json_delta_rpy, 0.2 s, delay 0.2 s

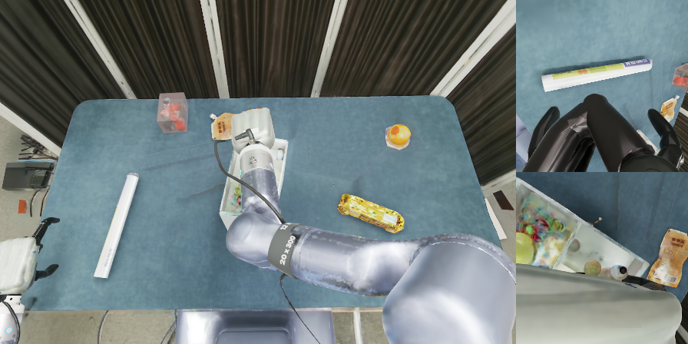R 512 6 298, 1 11 -99, 91 40 5, 36, tips -20 102 109, -42 132 131, -36 79 73, -54 75 74, -70 76 61. L 309 455 193, 41 -24 -88, 89 -8 44, 98, tips 25 77 129, 39 163 131, 40 84 70, 54 79 61, 67 79 52. Camera 203 -17 854, 40 1 -91, 1 -100 0

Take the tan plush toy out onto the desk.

{"right": {"position": {"x": 9.9, "y": -50.9, "z": -0.6}, "rotation": {"roll": 0.1, "pitch": -0.1, "yaw": -1.2}, "grip": 0.00}}
